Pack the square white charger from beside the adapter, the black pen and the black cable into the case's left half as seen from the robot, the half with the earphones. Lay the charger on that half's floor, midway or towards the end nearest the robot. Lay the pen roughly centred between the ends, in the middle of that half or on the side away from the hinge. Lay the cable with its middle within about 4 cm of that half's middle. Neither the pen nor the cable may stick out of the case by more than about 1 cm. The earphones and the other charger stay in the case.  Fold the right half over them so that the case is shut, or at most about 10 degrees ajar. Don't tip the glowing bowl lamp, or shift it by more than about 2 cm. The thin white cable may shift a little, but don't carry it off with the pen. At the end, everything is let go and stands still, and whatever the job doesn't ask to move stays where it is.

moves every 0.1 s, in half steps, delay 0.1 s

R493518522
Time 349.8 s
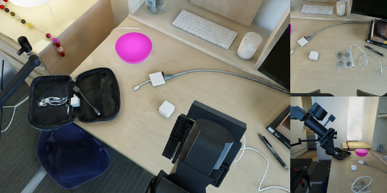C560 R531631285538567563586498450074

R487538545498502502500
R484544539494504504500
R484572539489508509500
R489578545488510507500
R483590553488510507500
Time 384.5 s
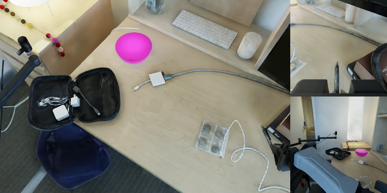C560 R604681306490543590599495514007

R486324473512534503493
R486348473508530505493
R471336478510530507493
R453334479510534505493
R455368483508526507493
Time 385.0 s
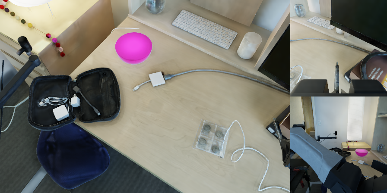C560 R601663303504541591600498496007

R444386495506516504493
R432412500504510500493
R414430501502508500493
R440430502504506496493
R442428504505502492493
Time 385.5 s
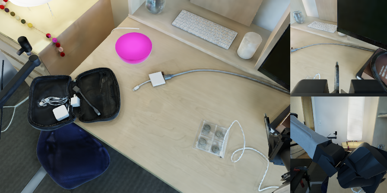C560 R588655303509543590599505488007

R436436502505500488493
R420444501503498490493
R436442504503498490493
R438440506505498490493
R436444504505498490493
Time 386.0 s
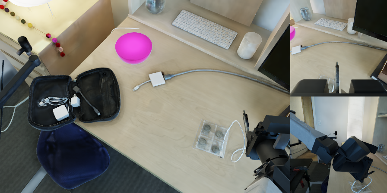C560 R575655306507546589599505490007

R420448505503498490493
R440446506505498490493
R440446506505498490493
R438448504505498490493
R422454505504498492493
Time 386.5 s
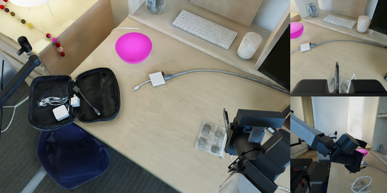C560 R560656308504550587600503493007

R442450506507498492493
R442450504507500492493
R438454504505500492493
R424456505504500492493
R442452506508498494493
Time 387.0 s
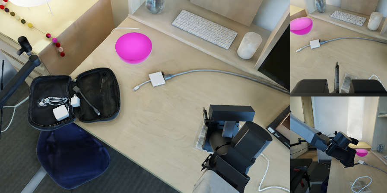C560 R545657311501553585600502497007

R446454503508500494493
R440458504508500494493
R426462507506500494493
R442456506508500494493
R446456505508500496493
